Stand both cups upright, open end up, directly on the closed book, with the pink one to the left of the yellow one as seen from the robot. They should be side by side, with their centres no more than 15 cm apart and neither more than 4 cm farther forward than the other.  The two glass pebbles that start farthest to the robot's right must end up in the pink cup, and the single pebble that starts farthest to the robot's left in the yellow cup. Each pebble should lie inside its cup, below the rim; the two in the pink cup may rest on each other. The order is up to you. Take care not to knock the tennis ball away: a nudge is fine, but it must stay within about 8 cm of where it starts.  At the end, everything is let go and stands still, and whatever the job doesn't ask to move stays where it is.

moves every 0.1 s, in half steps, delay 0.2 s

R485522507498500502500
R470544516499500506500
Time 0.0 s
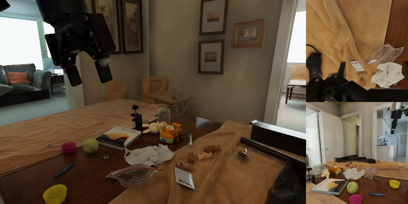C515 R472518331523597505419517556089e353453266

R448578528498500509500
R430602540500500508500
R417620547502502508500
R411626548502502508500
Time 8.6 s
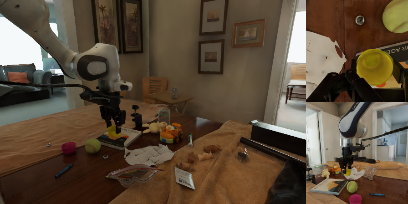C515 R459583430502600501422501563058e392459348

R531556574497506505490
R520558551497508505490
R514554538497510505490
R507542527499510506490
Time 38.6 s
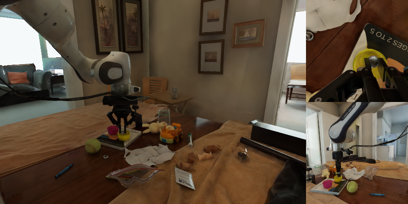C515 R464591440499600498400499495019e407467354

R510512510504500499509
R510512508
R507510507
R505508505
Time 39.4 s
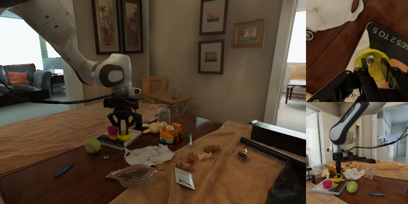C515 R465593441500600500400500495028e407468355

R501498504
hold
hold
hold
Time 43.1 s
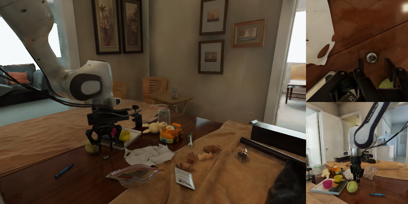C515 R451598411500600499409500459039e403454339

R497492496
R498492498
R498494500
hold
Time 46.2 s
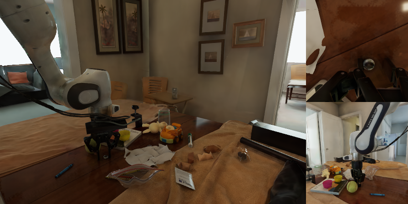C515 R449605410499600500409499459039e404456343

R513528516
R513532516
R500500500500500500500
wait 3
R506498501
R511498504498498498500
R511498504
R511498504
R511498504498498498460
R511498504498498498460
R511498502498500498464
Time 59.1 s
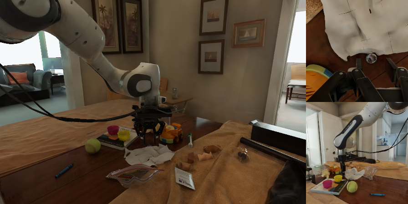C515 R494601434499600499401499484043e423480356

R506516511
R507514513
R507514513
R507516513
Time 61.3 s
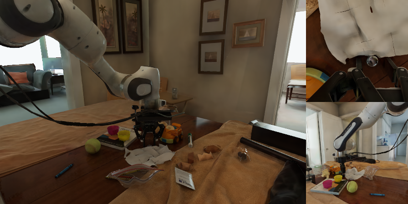C515 R494605434499600498401499484043e424482357

R502500498504500497460
R498502498502500500471
R497502496502500500481
R497502496502500500482
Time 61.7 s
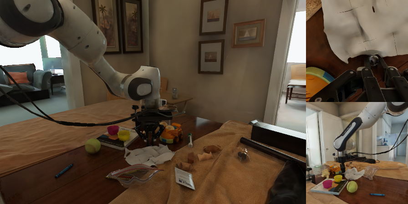C515 R495604434500600499401499484018e424482357

R497502496502500500482
R495502497
R495502497
R495502497
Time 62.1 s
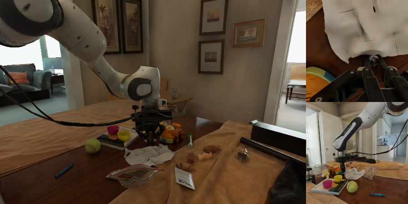C515 R495604434500600499401500484018e424482357

R495502497
R495476497
R495450497
R485410507
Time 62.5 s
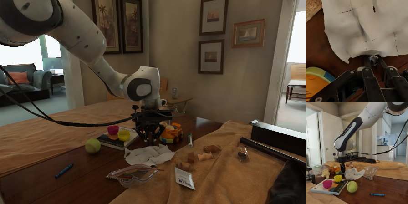C515 R495604434500600500401500484018e423481357

R477374517
R445374543
R421390564
R400428581
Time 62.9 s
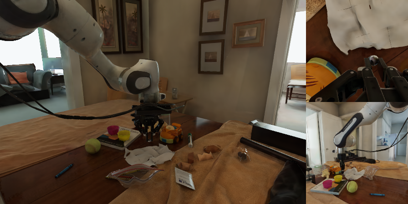C515 R493593437500600501401500483018e420477356

R391462590494502499490
R390484583493502497490
R394492574493502497490
R405494555495502495490
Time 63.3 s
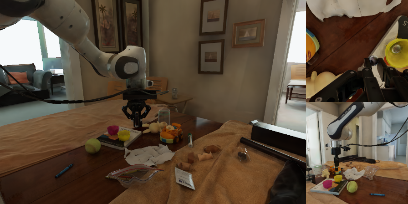C515 R474585449498600502402498482018e413473356

R412494538495504495490
R423498523495504495490
R431502513495504495490
R448508506497502494490
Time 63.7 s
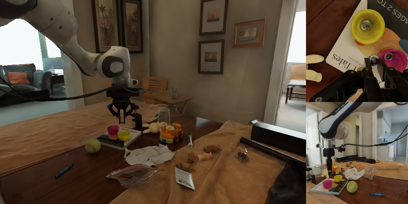C515 R459585456498600501402498482018e407473358

R462510503e495492497
R482510501e503496495
R496506501
R506498501
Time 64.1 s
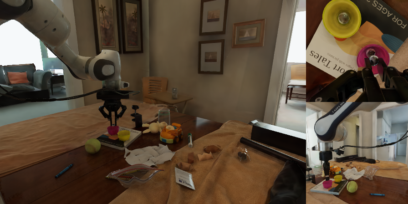C515 R448590458498600500402498482018e404473359

R513490502
R513488504
R511486506
R511486506
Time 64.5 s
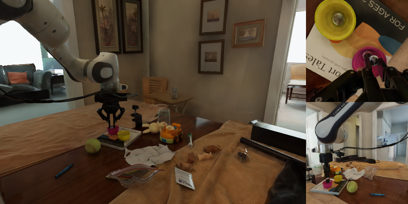C515 R448591457498600499402498482018e404473359

R509486506
R509486506
R507488507
R505492505
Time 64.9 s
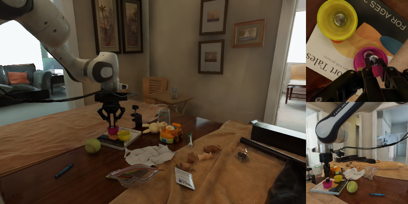C515 R448591457500600499402499483018e404472359

R503498504
hold
hold
hold
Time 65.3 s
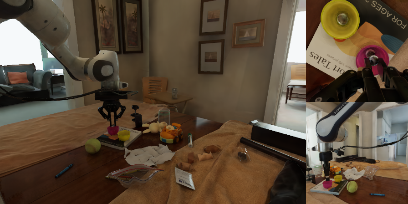C515 R449589458500600500401500483018e405472359

hold
hold
hold
hold
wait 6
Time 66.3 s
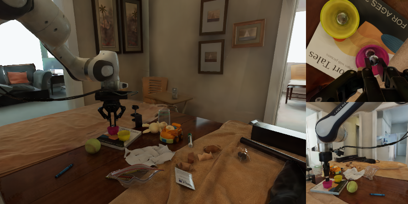C515 R449590458500600500401500483018e405472359

hold
R500502500
R500508498
R500512498
R500516500
R500518500
R500518502
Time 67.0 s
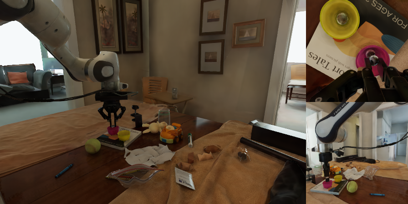C515 R449591457500600499401500483018e405473359

R501512504
R501508506
R502504508504500499514
R502502508504500499509
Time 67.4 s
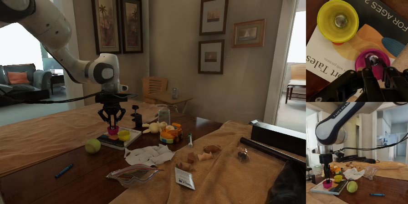C515 R449593457500600498401499483018e405474360

R501502506504500499509
R499502504
hold
hold
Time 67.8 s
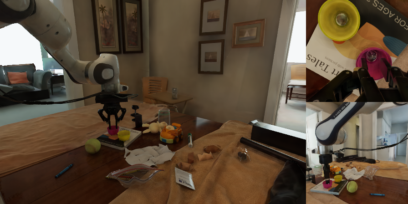C515 R449593458500600499401500483027e405474360

hold
hold
R496500499
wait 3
R498474498
R500450498
R499412496
R497380494
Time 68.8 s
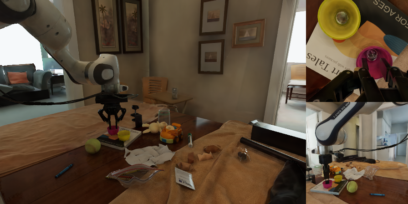C515 R449593458501600500401501483027e405473360

R498370490496502503540
R500374488496502501540
R501404485496502499540
R501432485496500499540
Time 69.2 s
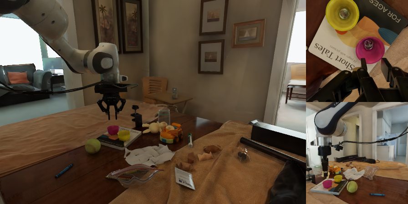C515 R449579459500600502401500483035e404469356

R503462485493500497540
R504482487493500497530
R506490487493500497521
R506490489493500497511
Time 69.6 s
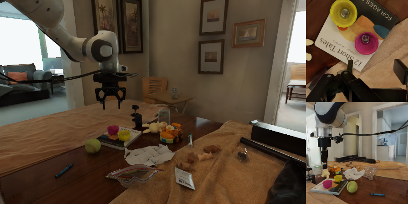C515 R448569459499600503401499483078e404465353

R506490489493500497500
R506490489493500497500
R506490491493500497500
R503492495
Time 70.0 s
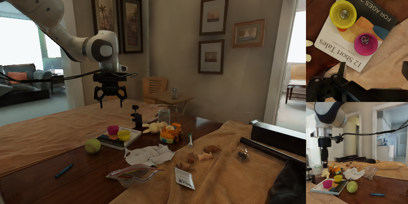C515 R448569458498600502401499483090e404465353

R502494500
hold
hold
hold
